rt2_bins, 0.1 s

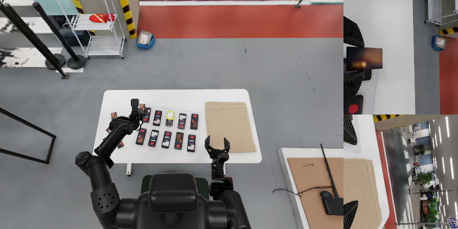R 436 -279 140, 99 -10 -12, -11 -99 -12, 95. L 634 248 81, 69 0 -72, 0 -100 0, 43. Camera 66 -10 1243, 42 3 -91, 3 -100 -2

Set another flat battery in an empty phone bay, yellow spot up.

0 128 128 128 128 128 128 0 124 125 120 128 129 126 157
